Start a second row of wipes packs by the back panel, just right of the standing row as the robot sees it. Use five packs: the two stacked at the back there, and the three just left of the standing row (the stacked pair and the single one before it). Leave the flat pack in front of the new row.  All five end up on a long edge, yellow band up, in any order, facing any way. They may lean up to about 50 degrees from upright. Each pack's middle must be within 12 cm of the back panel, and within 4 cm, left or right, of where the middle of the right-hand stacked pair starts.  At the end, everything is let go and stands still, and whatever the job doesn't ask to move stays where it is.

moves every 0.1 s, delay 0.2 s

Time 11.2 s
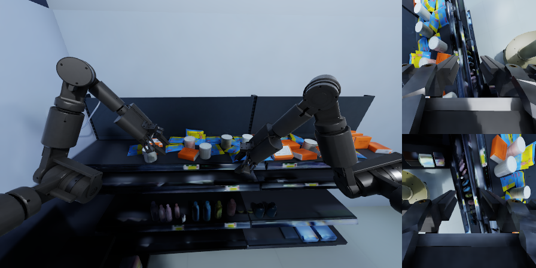C527 R536590361469586541515462591045e604572320 L464579372551583524487534407039e403567320 E500526

R499493502502500500500 L501498500500501497500e492502500
R499493502 L501499500500501497500e492502500
R499493502501499500500
R499493502 L502499500500501498500
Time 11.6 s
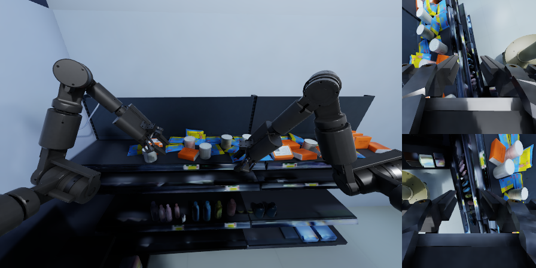C527 R535587361468585541514462591045e603569320 L464579372554581522488534407039e401568320 E500526

R499494502 L502498500500501497500
R499494502 L501499501
R500495502 L501499501500501498500
R500495502
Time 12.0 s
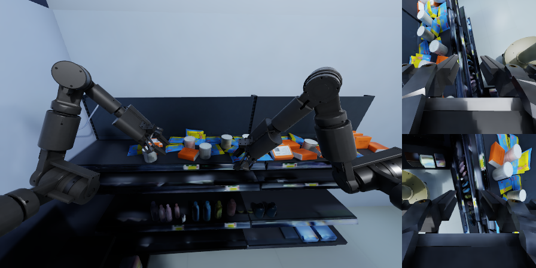C527 R534585361468586540513462591045e602568321 L464579372556580522488534407039e400569320 E500526

R500495502501500500500 L500499500500501498500
R499494502
R499494502 L500499500500501498500
R500495502502500500500
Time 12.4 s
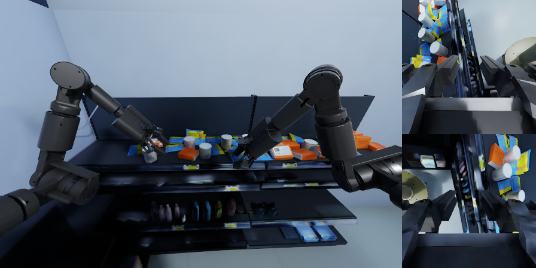C527 R534584361468586540512462591045e602567321 L464579372558579521488534407039e400570320 E500526

R500495502 L500500500499501498500
R500495502
R500495502 L500499500500501498500
R500496502
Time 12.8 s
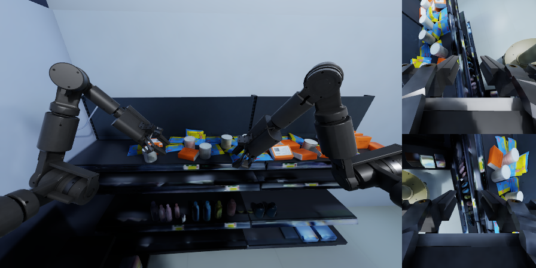C527 R533583360468585541512461591045e601566321 L464578372560578520487534407039e399570320 E500526

R501497502
R501497502
R501498502
R501498503
R501498502
R501498501
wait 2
Le485497500
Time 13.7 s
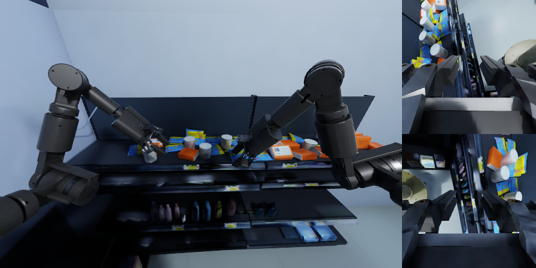C527 R533582360468585541512460591045e601565321 L464578372561577520487534407039e398571320 E500526

Le471492499
Le468489498
Le466486497
Le462482495
L500502498e461478493
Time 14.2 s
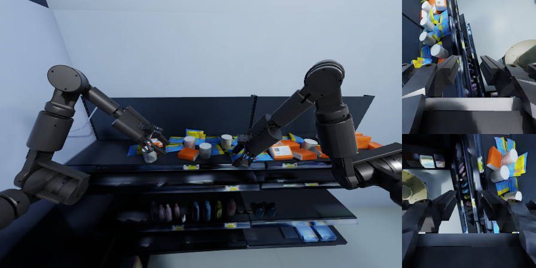C527 R533582361468585541512460591045e601565321 L464578372561576520487535407039e389567319 E500526

L500502498e461474491
L499503498e461471490
R500498500 L498503499e463467489
L498502499e465465488
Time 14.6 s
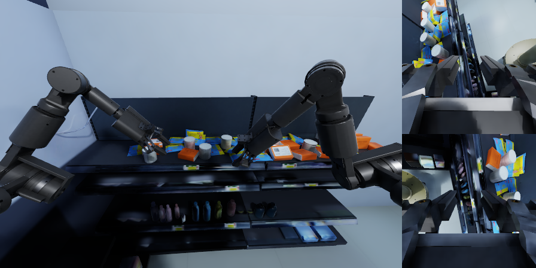C527 R533581361467585542512460591045e601564321 L464579372561577520486535407039e378560317 E500526

L498505498e467464488
R499503500 L498507499e470465488
R500506500 L499509499e473466488
R500507499 L499510498e476467489
